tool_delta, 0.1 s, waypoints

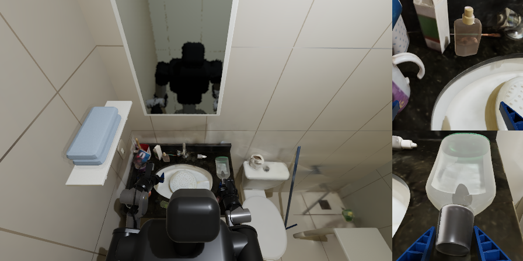R 202 1091 475, -9 50 86, 100 0 10, 41. L -249 1019 512, 12 59 80, 99 -1 -14, 101. Camera 1114, 1 76 65, 100 -1 0

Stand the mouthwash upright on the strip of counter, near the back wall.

R505500497501499499499
